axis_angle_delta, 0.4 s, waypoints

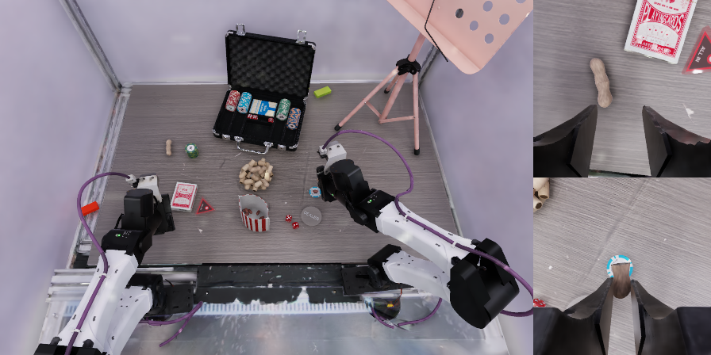R 268 -187 103, 77 21 -60, 26 -96 1, 18. L 214 284 82, 67 2 -74, 4 -100 2, 44. Camera -154 18 955, 47 -4 -88, -10 -99 0

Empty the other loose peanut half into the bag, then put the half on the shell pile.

right position: -1.6 4.3 2.0; rotation: 0.08 -0.15 0.99 19.5; gripper: 1.5
left position: -0.2 1.4 -2.0; rotation: 0.09 0.12 0.99 11.3; gripper: 4.4
